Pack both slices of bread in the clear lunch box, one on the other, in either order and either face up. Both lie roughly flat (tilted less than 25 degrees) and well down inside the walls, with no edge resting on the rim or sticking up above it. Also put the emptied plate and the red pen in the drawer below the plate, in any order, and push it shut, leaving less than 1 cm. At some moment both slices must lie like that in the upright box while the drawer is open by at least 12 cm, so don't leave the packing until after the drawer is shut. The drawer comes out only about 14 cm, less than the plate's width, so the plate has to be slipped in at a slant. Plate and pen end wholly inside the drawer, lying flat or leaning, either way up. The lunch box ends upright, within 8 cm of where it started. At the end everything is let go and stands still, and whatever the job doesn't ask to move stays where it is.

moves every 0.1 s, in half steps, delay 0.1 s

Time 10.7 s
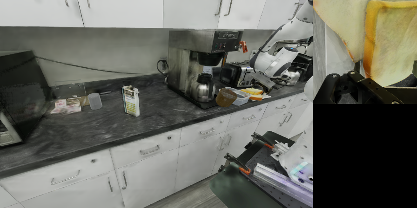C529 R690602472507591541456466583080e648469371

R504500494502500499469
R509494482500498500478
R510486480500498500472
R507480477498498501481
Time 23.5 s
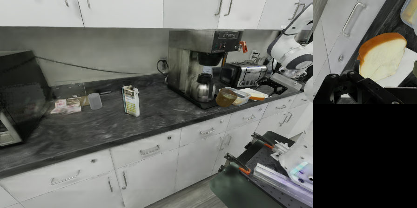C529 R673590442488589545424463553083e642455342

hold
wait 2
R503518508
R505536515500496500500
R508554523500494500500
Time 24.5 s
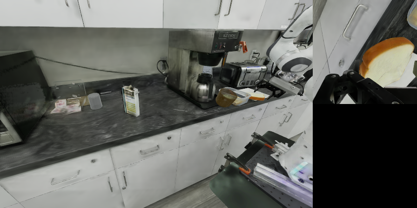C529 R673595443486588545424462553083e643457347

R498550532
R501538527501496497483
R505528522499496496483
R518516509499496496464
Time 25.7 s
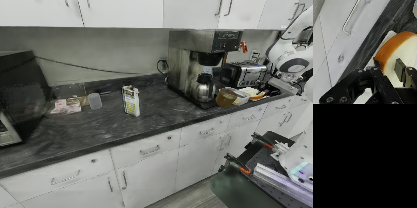C529 R676597446487588546423462552030e644458351

R480466498496496501474
R470466506496496501476
R461466509496496501479
R464432512494482502482
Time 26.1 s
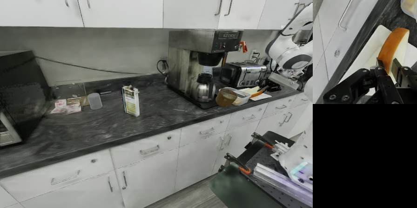C529 R674589448488588546423462552018e643456345

R471398514492470503484
R475390508494462506486
R482392504497458509490
R482422497498456513492
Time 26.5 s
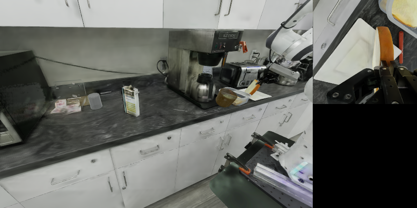C529 R669576451481589542417463542008e641454337

R478448497499454515492
R474472498499452515492
R472486499499450515492
R468496500499448517492
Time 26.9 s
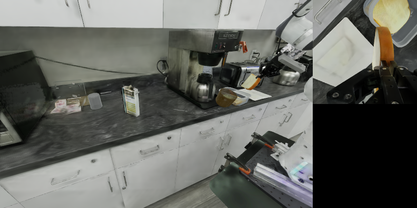C529 R664567450466586538414456524008e641454332

R470504504500448519492
R468512506501448521492
R467516509503450522492
R468518511503450522492
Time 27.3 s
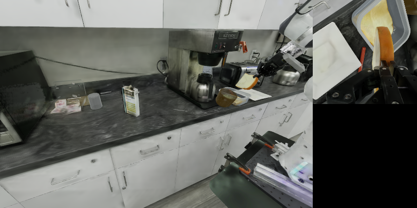C529 R658565448453583529414449505008e643454334

R466518511503450522492
R481514513501464516492
R484512514501466516492
R485510511501468516492
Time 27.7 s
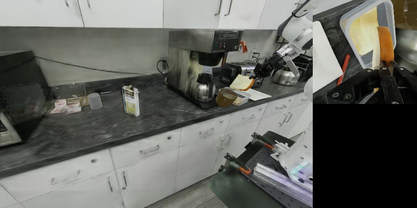C529 R650567447439578517421441485008e645456343

R484508509502468518492
R493508511503476514492
R497508511502478512492
R495508510502478512492
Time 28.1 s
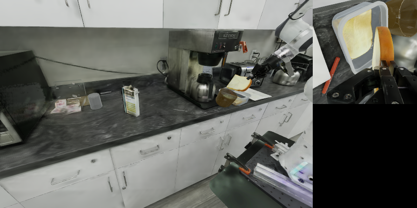C529 R647568447433574510426437475008e646457348

R492506509502476512492
R492506507500476513492
R492508507500478513492
R496508508501482510492
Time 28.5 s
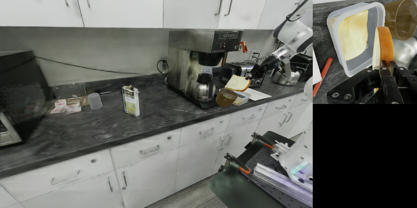C529 R645568447430571505431434469008e647459351

R503508508500488506492
R505506509500492506492
R507502508499492504492
R506502506499494504492
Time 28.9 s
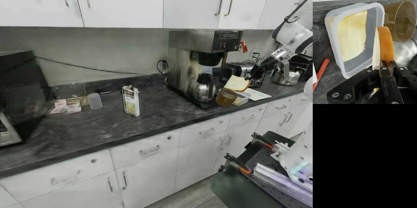C529 R644569447428570502434433466008e648460354

R506502506499494504492
R506504506499494504492
R506506504
R503504503
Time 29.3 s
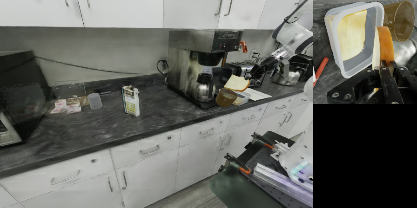C529 R644569448427568501436432465008e648460355

hold
hold
R499496498
R499496496
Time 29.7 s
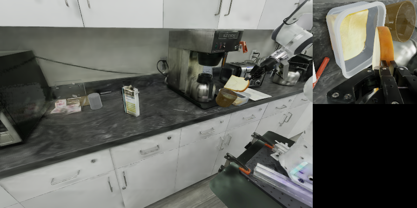C529 R645570449426568499437431464008e649461357

R501498496
R501498496
R501498496
R501498496
R501498496
R499498496
R499498496
R499498496
R499498496
R499500496
R499500496
R499502496
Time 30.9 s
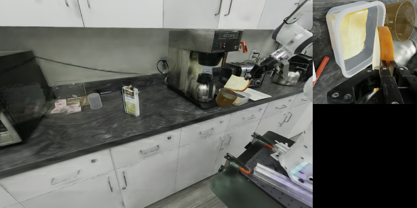C529 R645569448427568500437431464008e649461357

hold
hold
hold
hold
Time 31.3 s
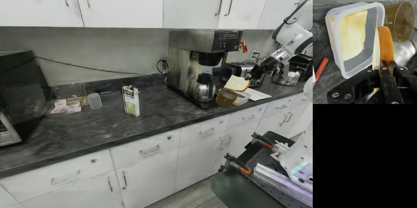C529 R644569448426568499437431464008e649461357

hold
R492528496
R486556490499502503492
R484562490
R484568495
R482568504
R485560511
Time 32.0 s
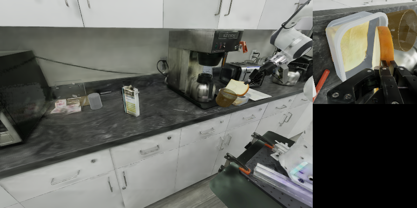C529 R643576444426567498437430466008e649461358

R488554515
R490542516505502503492
R493534517505502503492
R494526519505502503528
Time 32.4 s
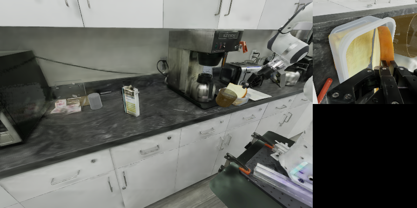C529 R641582443426567497437430466008e649463360

R496520518505502503528
R496516520504502501526
R496516520506502500517
R496516520506502500507
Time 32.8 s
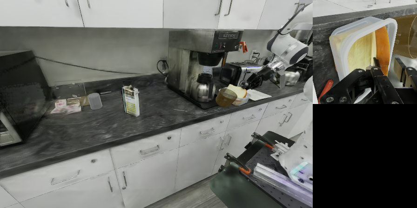C529 R641583443426567497438429466029e649463361

R496514518505502503500
R496514514
R499512509
R501506508
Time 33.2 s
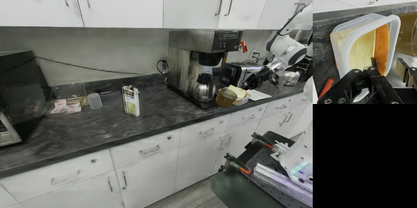C529 R641584444425567499438430466036e649463362

R502500506
R502496506
R502496506
R511482509
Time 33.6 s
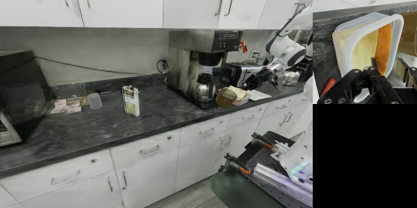C529 R641585445425566500438430465036e650464362

R523470513
R533464510497504499500
R540460501496506499500
R539480466489522499500
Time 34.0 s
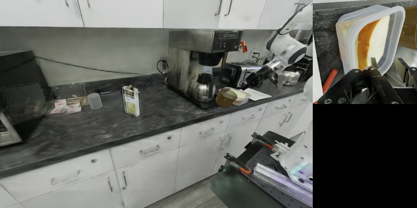C529 R643582449426567502437431464036e650464362

R535498434483534499500
R530512408481546500500
R522518396482554497500
R517518391484558497500
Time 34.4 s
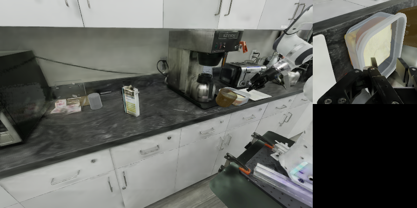C529 R649584444427568509432430478036e650462358

R512516389484558497500
R512516389484558497500
R513526386482558497500
R513530394485558499500
